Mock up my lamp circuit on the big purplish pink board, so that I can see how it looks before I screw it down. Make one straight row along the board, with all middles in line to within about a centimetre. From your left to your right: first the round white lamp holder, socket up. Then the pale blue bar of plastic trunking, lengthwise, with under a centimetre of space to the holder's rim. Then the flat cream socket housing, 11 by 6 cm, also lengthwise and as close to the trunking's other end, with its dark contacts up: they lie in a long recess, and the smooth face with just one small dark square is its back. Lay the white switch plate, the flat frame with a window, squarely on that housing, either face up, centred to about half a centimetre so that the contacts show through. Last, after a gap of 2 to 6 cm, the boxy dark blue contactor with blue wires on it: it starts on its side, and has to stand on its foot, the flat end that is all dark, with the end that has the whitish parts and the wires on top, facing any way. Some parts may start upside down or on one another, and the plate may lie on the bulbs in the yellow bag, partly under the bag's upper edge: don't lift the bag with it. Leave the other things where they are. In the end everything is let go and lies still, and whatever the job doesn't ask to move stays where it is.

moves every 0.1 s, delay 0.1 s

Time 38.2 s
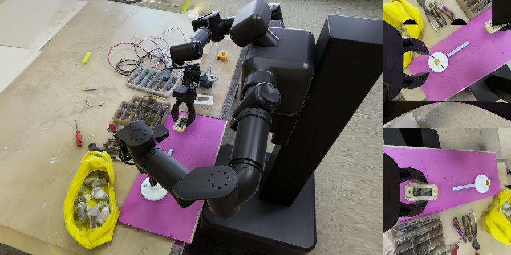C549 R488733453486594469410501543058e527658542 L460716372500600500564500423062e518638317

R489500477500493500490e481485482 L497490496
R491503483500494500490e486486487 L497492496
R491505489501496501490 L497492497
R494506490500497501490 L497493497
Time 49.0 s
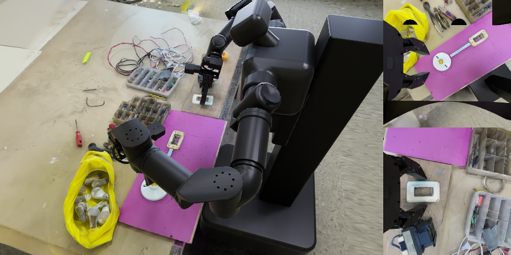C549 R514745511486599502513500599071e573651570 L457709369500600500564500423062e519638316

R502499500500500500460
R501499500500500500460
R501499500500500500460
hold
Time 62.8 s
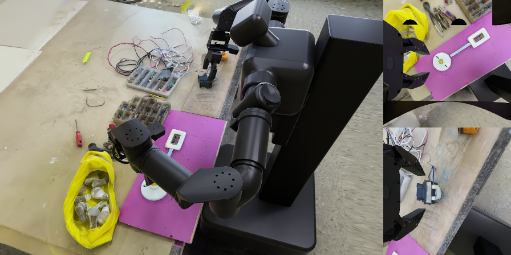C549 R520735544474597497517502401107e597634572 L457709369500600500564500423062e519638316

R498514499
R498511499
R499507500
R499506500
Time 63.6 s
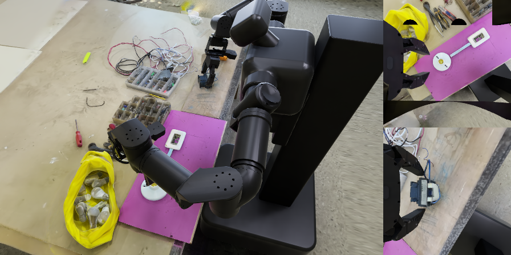C549 R518743544474597497517502401107e592634573 L457709369500600500564500423062e519638316

R499504499
hold
hold
hold
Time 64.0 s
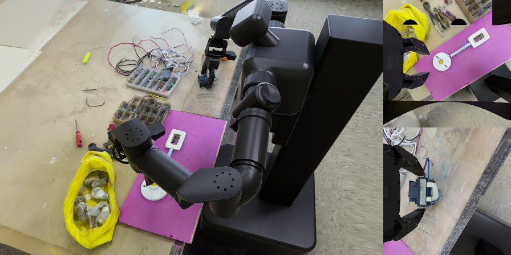C549 R518744544475597497517501401107e592635573 L457709369500600500564500423062e519638316

hold
R500500501500500500460
R500500501500500500460
R500500500500500500460
R500500500500500500460
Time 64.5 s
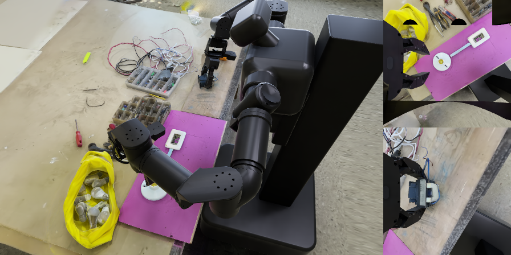C549 R518744544474597497517502401087e592635573 L457709369500600500564500423062e519638316

R500500500500500500460
R500500500500500500460
R500500500500500500460
hold
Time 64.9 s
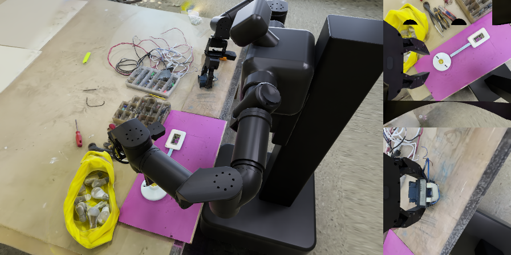C549 R518744544474597497517501401087e592634573 L457709369500600500564500423062e519638316

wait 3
R500481499499501499490
R499463498
R489460491495506497490
R486469483491511494490
R486481480490512492490
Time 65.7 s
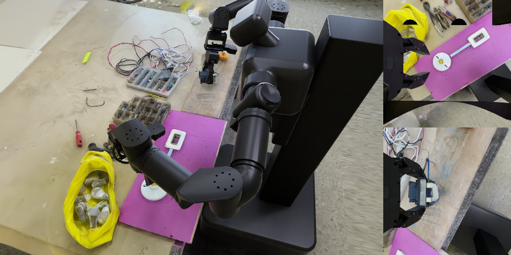C549 R518732539482598491508492401087e590633573 L457709369500600500564500423062e519638316

R487488481490512492490
R488491480490512491490
R489493479490513491490
R489494478489513490490
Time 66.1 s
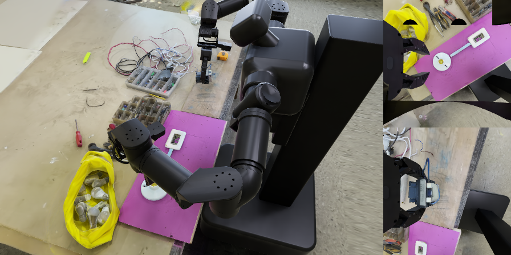C549 R513727530492597478488477403087e580633573 L457709369500600500564500423062e519638316

R491495478489512490490
R490496479490512491490
R491497478489513490490
R491498478489513490490
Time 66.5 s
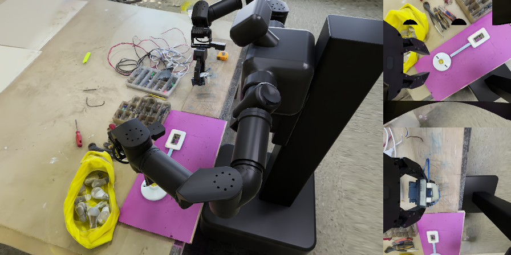C549 R510726522499594465470467411087e574634573 L457709369500600500564500423062e519638316

R491499478489512490490e488511498
R492499478489512490490e489512497
R491500476489513490490
R491500476489513491490
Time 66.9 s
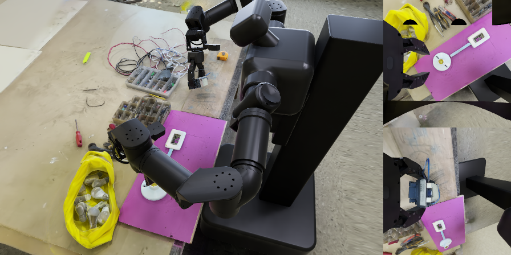C549 R506725511505586449446459426087e568637572 L457709369500600500564500423062e519638316

R492500476489512490490
R492500477488512490490
R491499477489512490490
R491500477489513490490
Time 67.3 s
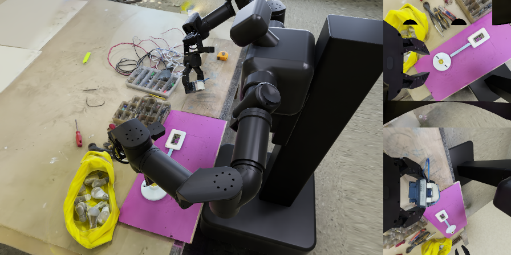C549 R503725503506577437431457442087e565640571 L457709369500600500564500423062e519638316

R492499475489512491490
R492499476488512490490
R492498475488512490490
R491500476489513490490e500514497
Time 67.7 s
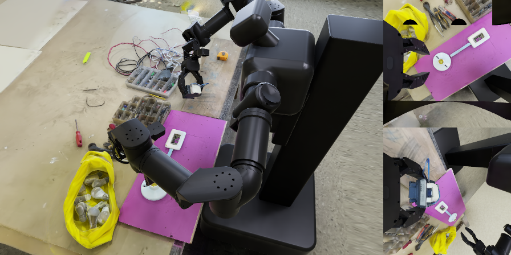C549 R499725494503565424416461463087e563643570 L457709369500600500564500423062e519638316

R492500475489512491490e501515497
R492498474488512491490
R492498474487512491490
R492499474488512490490
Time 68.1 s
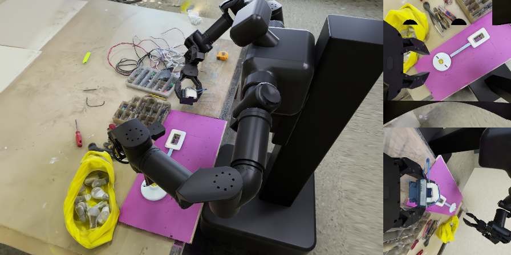C549 R495725483495551414405470488087e562649568 L457709369500600500564500423062e519638316

R493502475488512490490
R492501474488512491490
R493502474488512490490
R494501475489511490490
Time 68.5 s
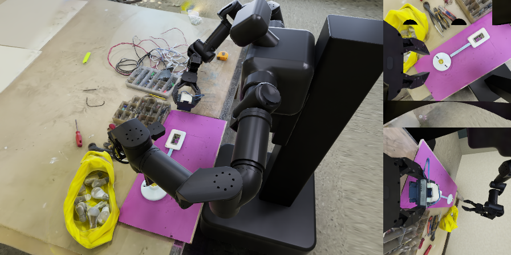C549 R491726474485538409402484510087e561654566 L457709369500600500564500423062e519638316

R495501478490510492490
R496500483492507495490e502513495
R498502487494505496490
R496502491496504497490
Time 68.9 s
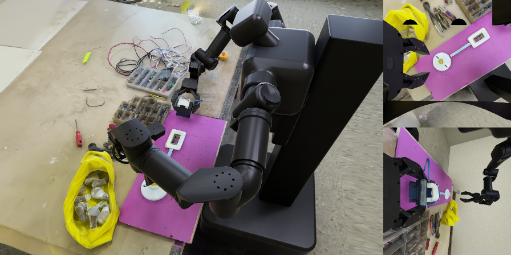C549 R490728468477530407403495522087e560659564 L457709369500600500564500423062e519638316

R496503493497503498490
R496502494497502499490
R496501494497502500490
R496500495497503500490
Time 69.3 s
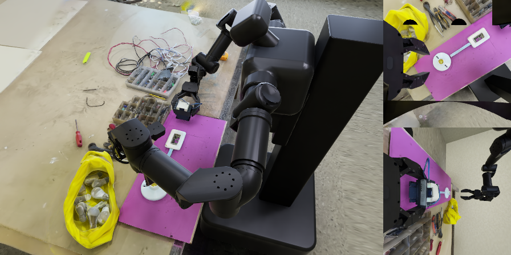C549 R489731466476529407403499525087e560661563 L457709369500600500564500423062e519638316

R496500495497503499490
R497499496497501500490
R497496497
R497495498
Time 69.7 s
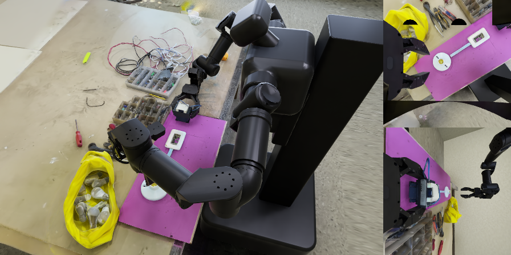C549 R488733465473527407404501528087e559663562 L457709369500600500564500423062e519638316

R497494498
R498494498
R498495499
R499496499
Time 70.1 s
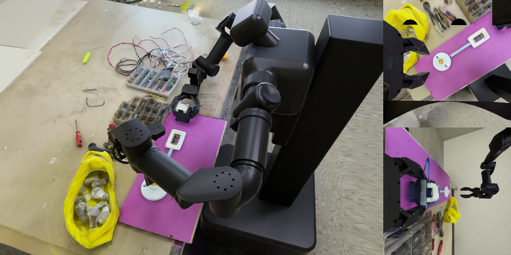C549 R488732465473526407404500528087e559663562 L457709369500600500564500423062e519638316

R499497499
hold
hold
hold
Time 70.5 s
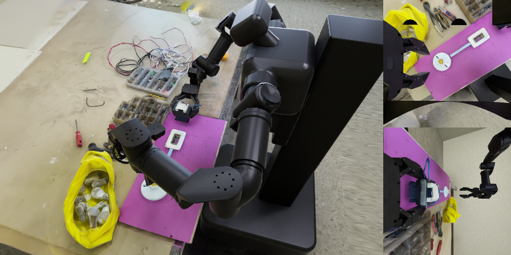C549 R488731465473526407404500528087e559664561 L457709369500600500564500423062e519638316

hold
R499504498
R498507497
R499509497
R499508498
R499507498
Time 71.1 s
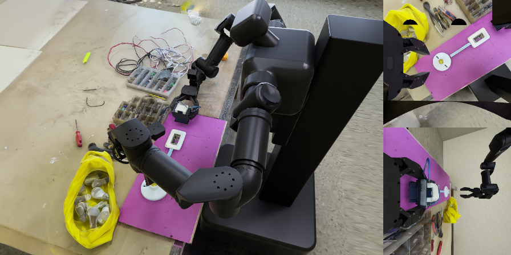C549 R487733463474526407404500527087e558665560 L457709369500600500564500423062e519638316

R499507499
R500508500499500500490
R500507501
R501505500
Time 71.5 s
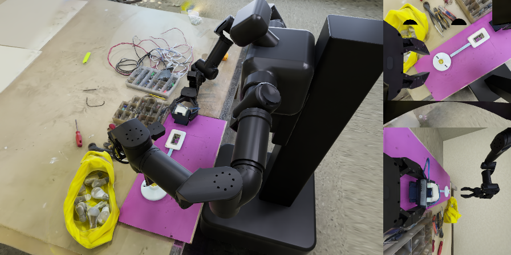C549 R487735463473525407404500527087e557667559 L457709369500600500564500423062e519638316

R501502500
hold
hold
R500501500500500500522
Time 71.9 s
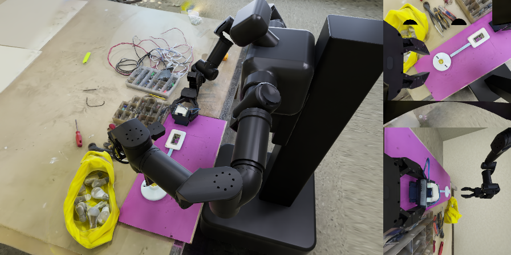C549 R487736463474525407404500527087e557668558 L457709369500600500564500423062e519638316

R500501500500500500522
R500501501500500500520
R501504502501500499511
R501503501
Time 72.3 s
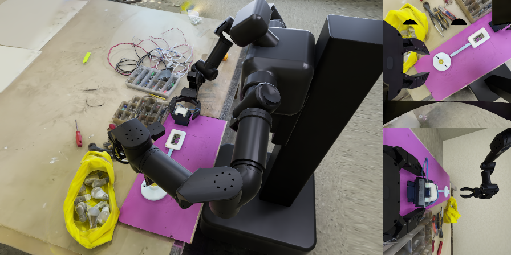C549 R487736463473524407404500527108e557668558 L457709369500600500564500423062e519638316

R501502501
hold
hold
R505497514
R509493528
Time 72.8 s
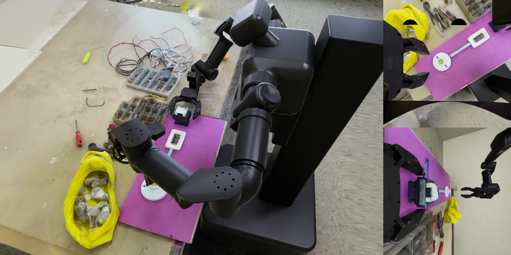C549 R487736464474525407404500527108e557667559 L457709369500600500564500423062e519638316

R505495526
R505492524
R508487528
R506490526
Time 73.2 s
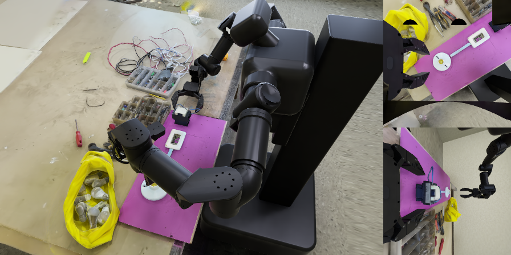C549 R491732476474525407404501527108e563662563 L457709369500600500564500423062e519638316

R506481525
R508470528
R506461534e532473516
R506456530e534473514
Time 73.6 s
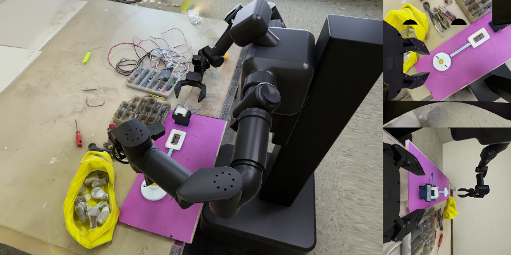C549 R494724485474525407404501527108e569656567 L457709369500600500564500423062e519638316

R502471517
R500490506
hold
hold
